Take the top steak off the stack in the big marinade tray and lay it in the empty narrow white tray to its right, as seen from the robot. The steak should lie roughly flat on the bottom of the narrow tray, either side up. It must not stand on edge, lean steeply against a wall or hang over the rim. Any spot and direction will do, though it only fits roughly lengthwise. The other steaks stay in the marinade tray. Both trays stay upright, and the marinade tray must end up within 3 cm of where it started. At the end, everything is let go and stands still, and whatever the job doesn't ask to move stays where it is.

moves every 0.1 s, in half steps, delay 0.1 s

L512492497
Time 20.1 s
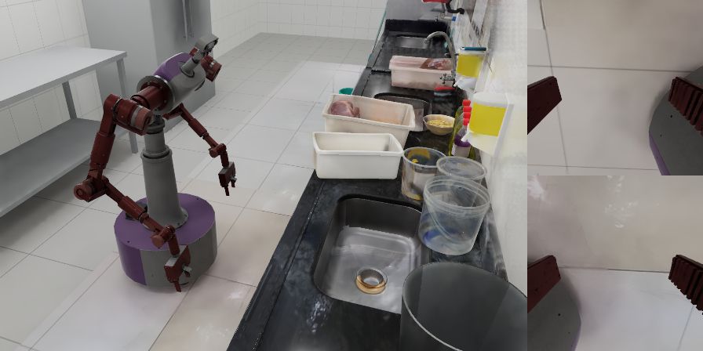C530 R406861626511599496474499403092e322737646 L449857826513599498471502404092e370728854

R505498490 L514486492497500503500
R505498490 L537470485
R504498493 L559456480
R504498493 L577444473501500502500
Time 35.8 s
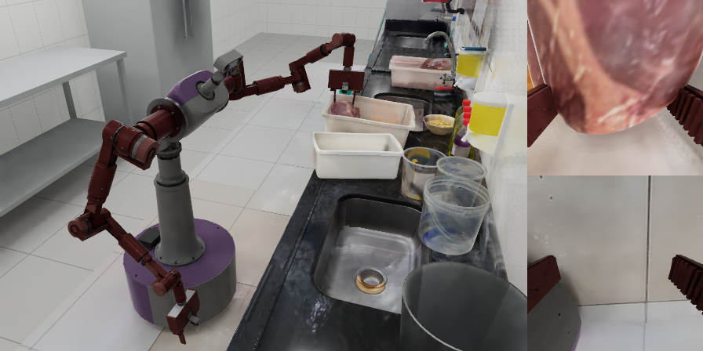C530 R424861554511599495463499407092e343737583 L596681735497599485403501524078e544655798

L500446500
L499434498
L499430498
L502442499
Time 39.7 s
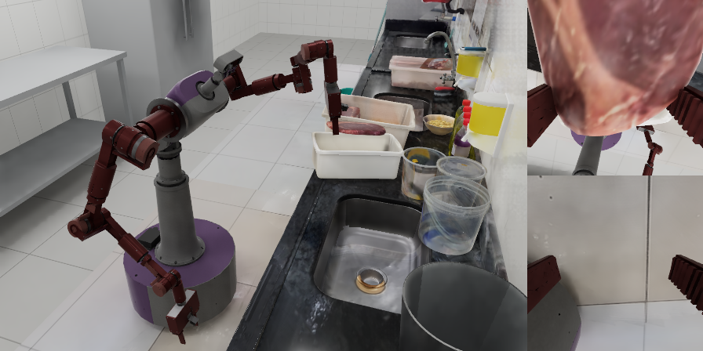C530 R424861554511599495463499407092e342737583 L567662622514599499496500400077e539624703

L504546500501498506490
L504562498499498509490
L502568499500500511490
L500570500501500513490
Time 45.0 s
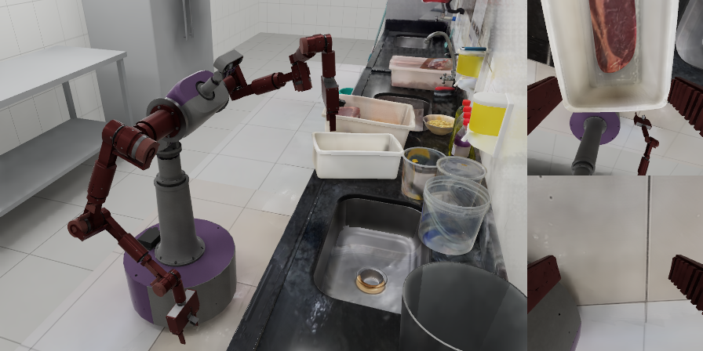C530 R424861554511599495463499407092e342737583 L564658622512599499498499400091e537621702

hold
hold
hold
hold
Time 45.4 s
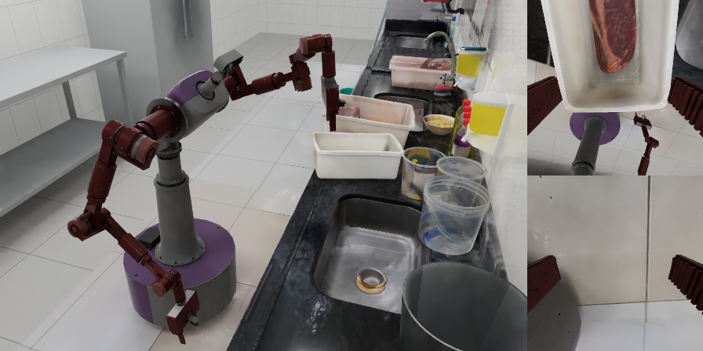C530 R424861554511599495463499407092e342737583 L564658622512599499498499400091e537621702

hold
hold
hold
hold
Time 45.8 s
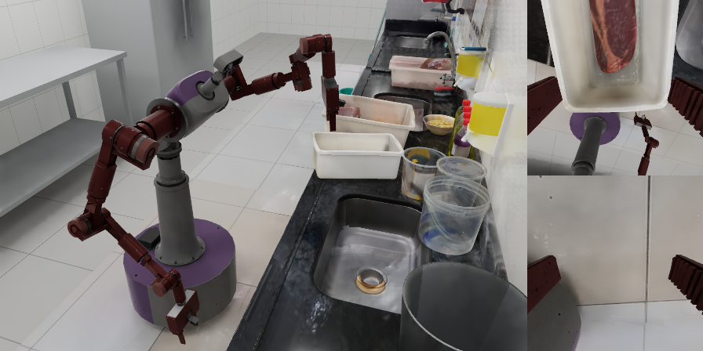C530 R424861554511599495463499407092e342737583 L564658622512599499498499400091e537621702

hold
hold
hold
hold
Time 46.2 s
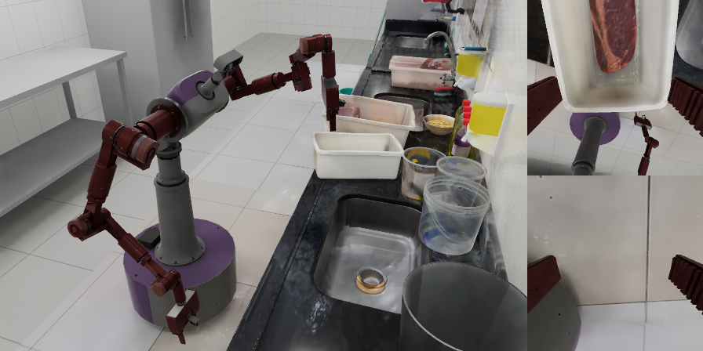C530 R424861554511599495463499407092e342737583 L564658622512599499498499400091e537621702

done
